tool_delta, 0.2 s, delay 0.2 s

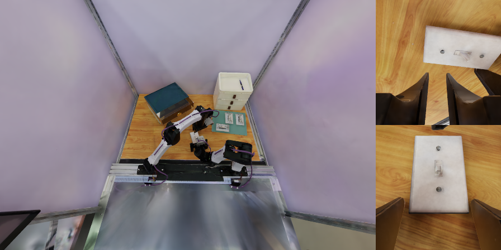R 70 927 371, -24 32 91, 97 -1 26, 85. L 56 876 457, -1 100 2, 39 2 -92, 20. Camera 954, 0 86 50, 100 0 0

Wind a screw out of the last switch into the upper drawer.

R500500500500500500498 L499505513497498507499
